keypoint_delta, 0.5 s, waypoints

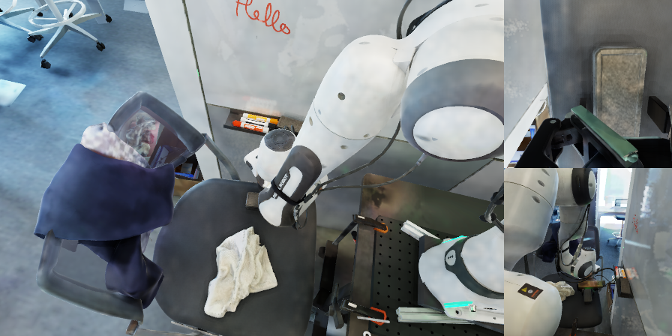R 45 836 365, -5 100 1, -11 1 -99, 70. Camera 843, 0 86 51, 100 0 0

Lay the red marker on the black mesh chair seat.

R460369554525486505516506575
